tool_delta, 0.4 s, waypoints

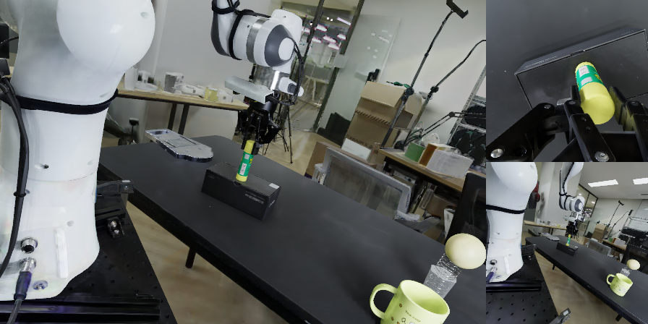R 92 258 838, 1 100 0, -71 0 70, 32. Camera 430, 9 34 94, 96 -27 0

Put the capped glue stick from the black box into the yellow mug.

R500472460500500500468
